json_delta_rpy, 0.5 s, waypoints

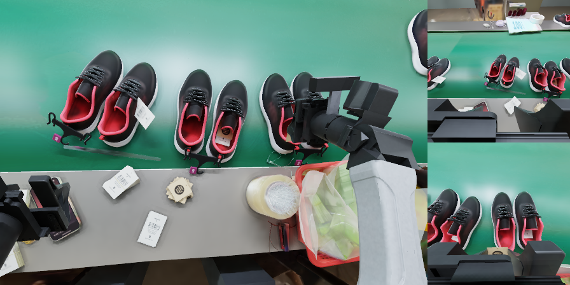R 472 -317 130, 51 3 -86, 9 -100 2, 45. L 338 214 240, 76 2 -65, 1 -100 -2, 74. Camera 339 -8 661, 18 -16 -97, -3 -99 16

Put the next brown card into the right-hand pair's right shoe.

{"right": {"position": {"x": 46.8, "y": -106.0, "z": -8.0}, "rotation": {"roll": 0.1, "pitch": -12.4, "yaw": 3.3}, "grip": 0.56}, "left": {"position": {"x": 0.0, "y": -0.2, "z": -0.3}, "rotation": {"roll": 0.0, "pitch": 0.1, "yaw": -0.1}, "grip": 1.00}}
